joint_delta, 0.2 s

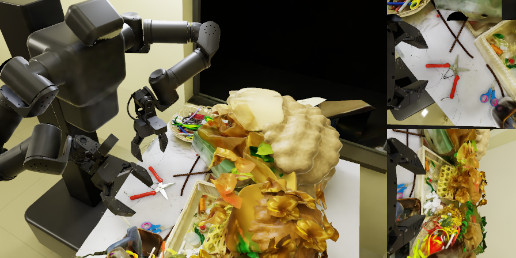R joints 31 -26 -18 -160 -57 63 -27, 376 -234 196, 81 13 -57, 16 -99 1, 108. L joints 86 150 56 -141 146 -2 71, 202 20 89, 9 -3 -100, -47 -88 -1, 90. Camera 760 -646 919, -38 68 -63, 88 48 0

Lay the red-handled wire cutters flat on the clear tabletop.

L489495511489504502504518
